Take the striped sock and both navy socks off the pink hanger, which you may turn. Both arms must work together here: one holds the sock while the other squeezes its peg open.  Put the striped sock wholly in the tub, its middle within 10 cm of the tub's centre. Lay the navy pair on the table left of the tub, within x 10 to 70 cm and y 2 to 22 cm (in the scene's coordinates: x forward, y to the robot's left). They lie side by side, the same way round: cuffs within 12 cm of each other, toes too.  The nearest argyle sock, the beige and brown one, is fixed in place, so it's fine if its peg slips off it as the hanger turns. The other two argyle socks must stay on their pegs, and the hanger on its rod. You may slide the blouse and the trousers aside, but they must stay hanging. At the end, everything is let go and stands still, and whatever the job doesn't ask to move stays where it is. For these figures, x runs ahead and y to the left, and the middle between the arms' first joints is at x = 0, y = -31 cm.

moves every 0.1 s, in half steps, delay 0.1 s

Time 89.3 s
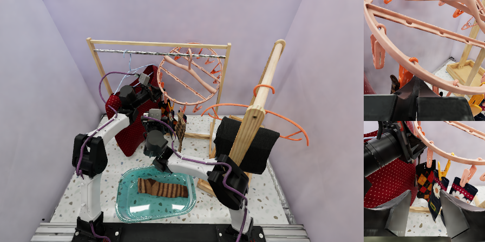C546 R471628384505483598600500495049 L475621431572480567567497426000

R516506523500516494500 L494470502510500497500
R514506520500514494500 L496474501509500498500
R514508520499514493500 L497478497507500499500
R512508521499514493500 L500482497506500498500
R511508519498514494500 L500488497
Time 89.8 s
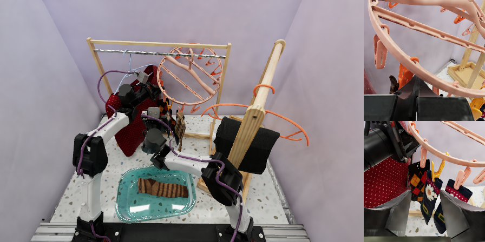C546 R472629388512482598599497488049 L474618432571477566568498426000

R512506514499512496500 L502494499
R511506509497508497500
R511504507497506497500
R509504505499506498500
R509504505499506498500
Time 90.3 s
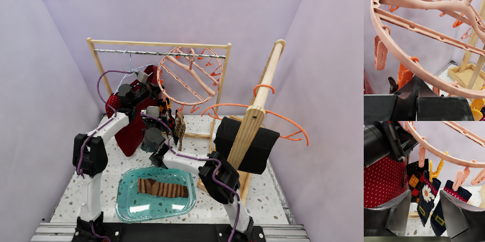C546 R472629390514482597599496485049 L474617431571475566568499426000

R509504505499506498500
R507504505
R505504503
R501504502
hold
